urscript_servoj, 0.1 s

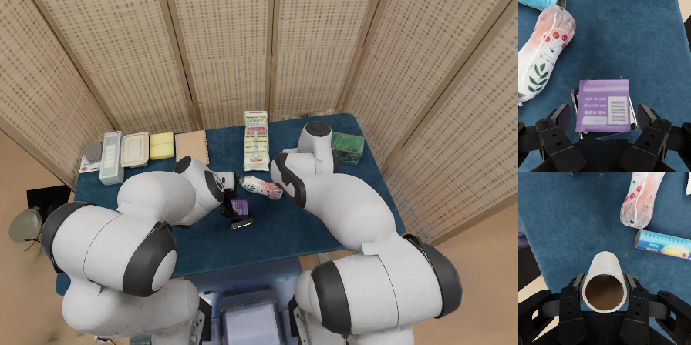R joints -14 -20 21 -151 10 132 -127, 398 -207 215, -1 0 -100, 99 -16 -1, 42. L joints 8 -3 -32 -153 -56 150 69, 379 43 126, 1 -43 -90, -100 -2 0, 74. Camera -90 -18 1133, 52 -3 -85, -5 -100 1
servoj([-0.2529, -0.3426, 0.3671, -2.6412, 0.1680, 2.3009, -2.2187]) # right
rq_move(129) # right
servoj([0.1378, -0.0509, -0.5611, -2.6787, -0.9769, 2.6237, 1.2094]) # left
rq_move(32) # left

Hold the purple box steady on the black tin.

servoj([-0.2053, -0.3485, 0.4072, -2.6301, 0.1873, 2.2881, -2.1710]) # right
rq_move(248) # right
servoj([0.1566, -0.0399, -0.5177, -2.6793, -1.1420, 2.5513, 1.4121]) # left
rq_move(33) # left
